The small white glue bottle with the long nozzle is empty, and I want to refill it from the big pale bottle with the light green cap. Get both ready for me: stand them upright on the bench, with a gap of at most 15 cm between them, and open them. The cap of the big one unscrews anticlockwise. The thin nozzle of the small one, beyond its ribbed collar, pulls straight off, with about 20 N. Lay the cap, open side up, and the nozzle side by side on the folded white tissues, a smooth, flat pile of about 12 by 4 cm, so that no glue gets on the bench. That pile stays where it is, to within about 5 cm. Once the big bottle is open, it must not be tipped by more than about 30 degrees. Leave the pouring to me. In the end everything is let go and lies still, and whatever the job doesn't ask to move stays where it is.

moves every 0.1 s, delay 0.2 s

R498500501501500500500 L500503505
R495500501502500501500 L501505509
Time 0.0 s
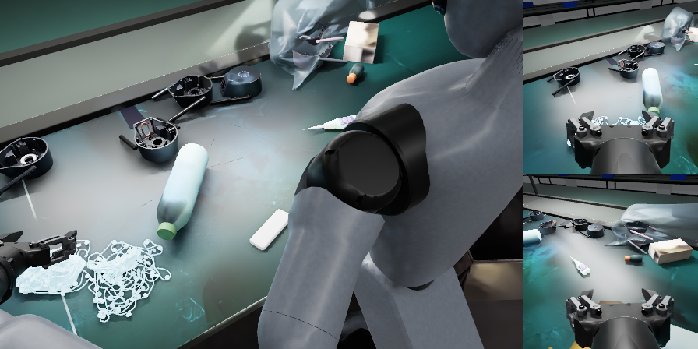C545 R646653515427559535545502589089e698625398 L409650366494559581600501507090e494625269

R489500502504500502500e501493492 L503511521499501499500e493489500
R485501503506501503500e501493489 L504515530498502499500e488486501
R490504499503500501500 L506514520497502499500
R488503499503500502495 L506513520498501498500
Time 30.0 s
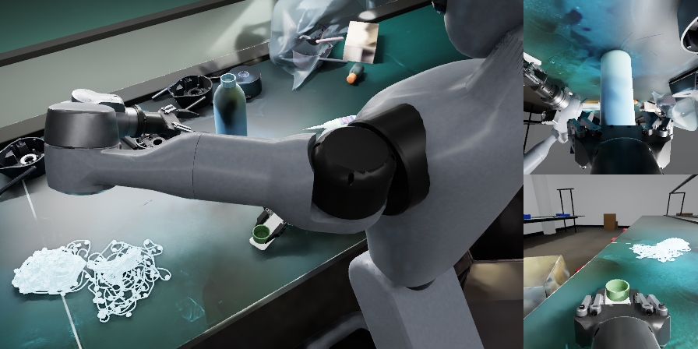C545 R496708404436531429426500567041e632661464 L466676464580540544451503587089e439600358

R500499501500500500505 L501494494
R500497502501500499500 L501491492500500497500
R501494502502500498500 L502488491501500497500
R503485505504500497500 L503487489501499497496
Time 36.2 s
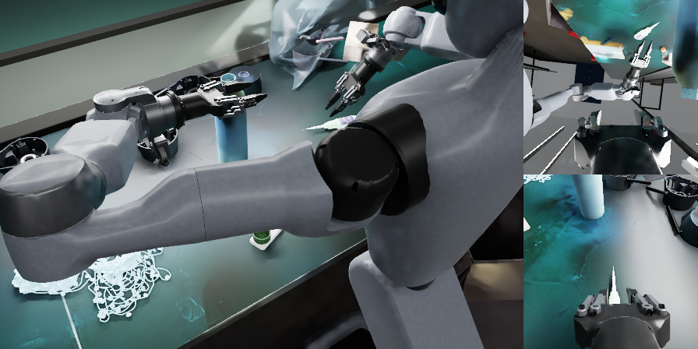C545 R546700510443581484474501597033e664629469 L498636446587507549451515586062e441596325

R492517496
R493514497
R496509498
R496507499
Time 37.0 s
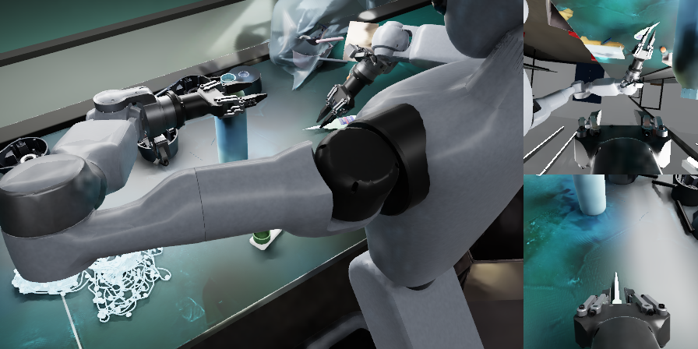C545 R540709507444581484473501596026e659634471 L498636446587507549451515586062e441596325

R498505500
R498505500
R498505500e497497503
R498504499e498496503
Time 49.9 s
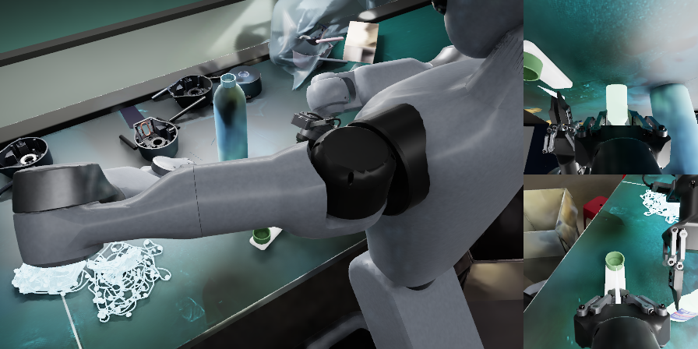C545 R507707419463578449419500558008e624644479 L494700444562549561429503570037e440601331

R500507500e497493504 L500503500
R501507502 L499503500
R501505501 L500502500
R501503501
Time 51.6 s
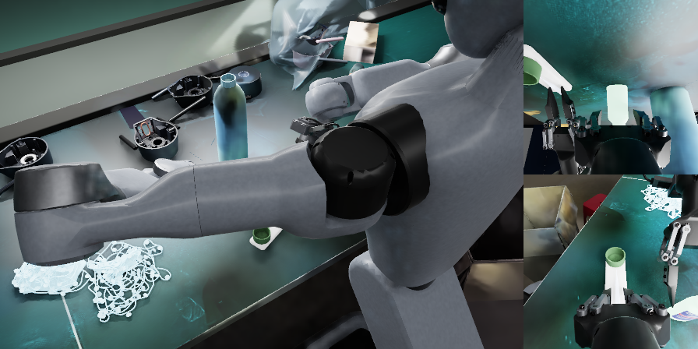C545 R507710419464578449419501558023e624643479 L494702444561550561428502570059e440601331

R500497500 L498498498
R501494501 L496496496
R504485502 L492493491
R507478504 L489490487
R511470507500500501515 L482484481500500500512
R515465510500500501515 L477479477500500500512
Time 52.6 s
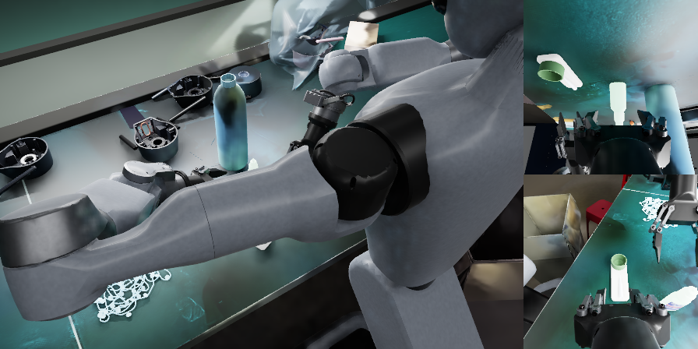C545 R515693424464578448419502559047e632633482 L483692432562550561429503570078e445599314

R504494501500499501505 L496495496500500500505
R501498501 L498498500
hold
hold
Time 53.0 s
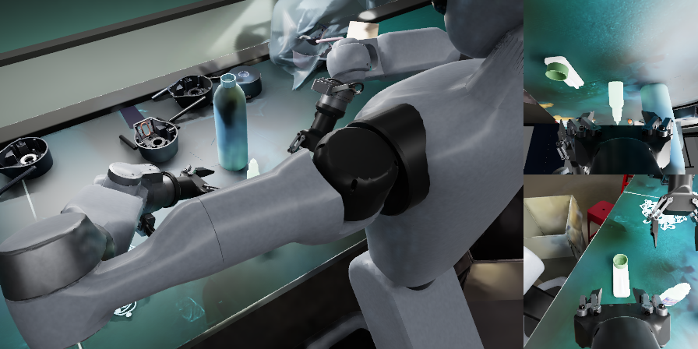C545 R518689426464578449419501559058e635629483 L479689429561550562428503569089e448600308

hold
hold
hold
hold
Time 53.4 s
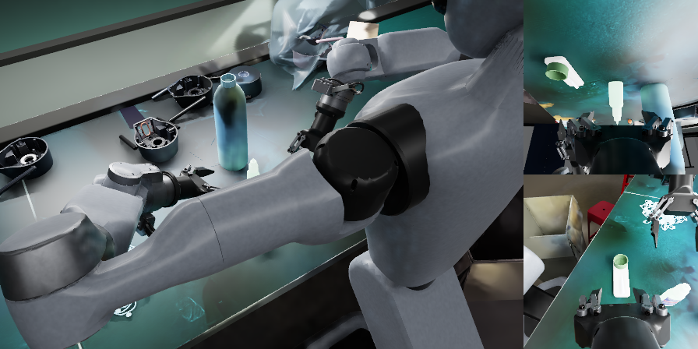C545 R518689426464578449419501559059e635629483 L479689429561550561428502570089e448600308

hold
hold
hold
hold
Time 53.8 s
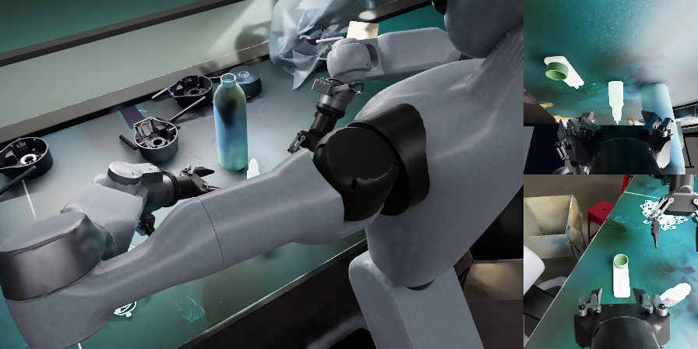C545 R518689426464578449419501558059e635629483 L479689429561550561428502570089e448600308

hold
hold
hold
hold
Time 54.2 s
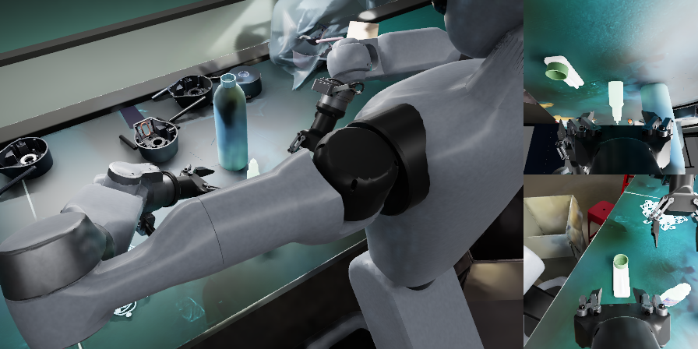C545 R518689426464578449419501558059e635629483 L479689429561550561428502570089e448600308

done
